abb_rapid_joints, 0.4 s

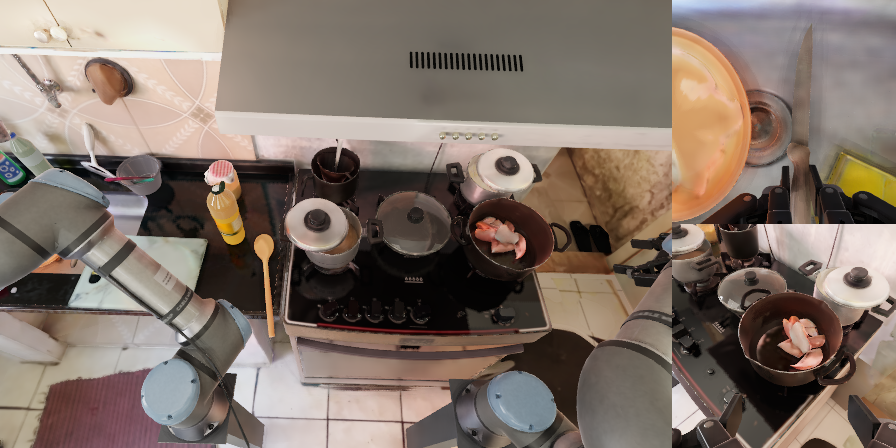R joints -139 -75 -112 -87 135 -97, 281 -602 334, 50 50 -70, 70 -71 0, 88. L joints -28 -134 -92 -38 82 56, 479 885 -57, 17 2 -99, 8 -100 -1, 19. Camera -138 37 1062, 55 -1 -83, 2 -100 2
T_ROB_R: MoveAbsJ [-139.5,-75.4,-112.4,-86.6,135.0,-96.7], vmax, fine, tool0;
T_ROB_R: g_MoveTo 87.6;
T_ROB_L: MoveAbsJ [-28.3,-134.1,-92.5,-37.9,82.0,56.1], vmax, fine, tool0;
T_ROB_L: g_MoveTo 19.3;

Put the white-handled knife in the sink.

T_ROB_L: MoveAbsJ [-28.3,-134.5,-92.3,-37.7,81.9,56.0], vmax, fine, tool0;
T_ROB_L: g_MoveTo 0.0;
